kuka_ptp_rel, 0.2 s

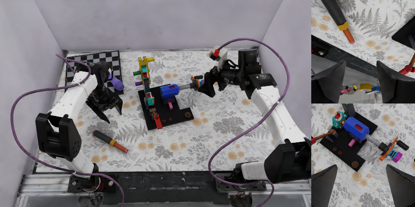R joints 6 78 72 -34 -40 -23, 342 -165 257, 51 70 -50, 78 -62 -7, 86. L joints -12 94 84 -83 3 -56, 242 216 165, -6 -3 -100, 69 -73 -2, 57. Camera -181 24 963, 51 2 -86, 0 -100 -2

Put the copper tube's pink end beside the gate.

R: PTP_REL {A1 9.75, A2 5.46, A3 6.39, A4 -0.03, A5 13.06, A6 6.68}
R: GRIP(90.5)
L: PTP_REL {A1 8.54, A2 0.10, A3 -7.99, A4 5.34, A5 1.44, A6 3.28}
L: GRIP(56.9)
